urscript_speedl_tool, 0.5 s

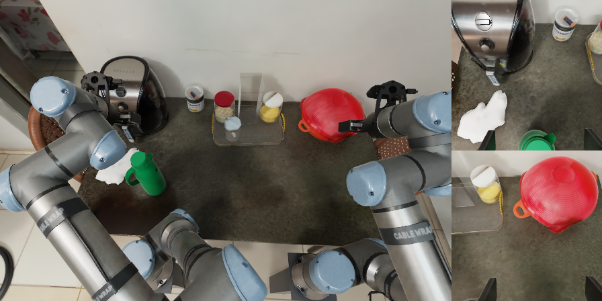R 400 608 444, 2 87 50, 100 0 -4, 88. L -324 609 475, 0 88 48, 100 0 -2, 88. Camera 1035, 0 85 52, 100 0 0

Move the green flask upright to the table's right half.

speedl(in_tool([0.000, 0.000, 0.000, 0.00, 0.00, 0.00]), a=5) # right
rq_move(0) # right
speedl(in_tool([-0.160, 0.013, 0.162, -0.19, -0.73, 0.79]), a=5) # left
rq_move(0) # left
